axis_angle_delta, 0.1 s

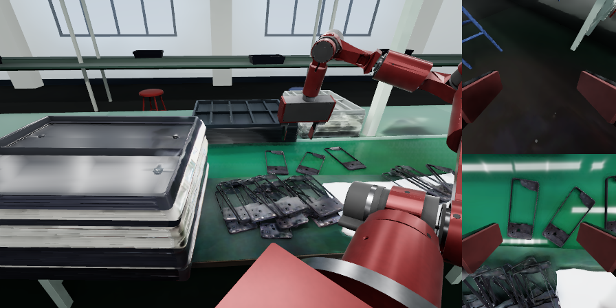R 364 -717 127, 20 -19 -96, -69 -73 0, 92. L 575 406 -357, 75 -2 -66, -2 -100 1, 91. Base. Head -48 30. Camera 67 -39 457, 58 -64 -50, -74 -67 0

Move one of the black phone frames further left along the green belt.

right position: 0.0 0.0 0.0
left position: 0.0 0.0 0.0; rotation: 0.80 0.48 -0.36 0.1; gripper: 9.1
base: 0.6 -0.1 0.9
head: 0.2 -0.1
